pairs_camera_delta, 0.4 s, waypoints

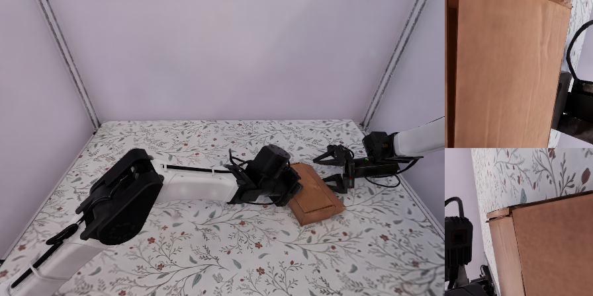R 291 74 706, -94 15 31, 31 76 57, 94. L 221 108 673, 78 12 61, 43 -82 -38, 0. Camera 578, -2 -77 -64

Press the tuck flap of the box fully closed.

R: position x=+12 y=-18 z=-9 rotation rx=+1.3 ry=-3.7 rz=+4.4 grip=+1 | L: position x=-3 y=+9 z=+5 rotation rx=-1.0 ry=-1.5 rz=+1.4
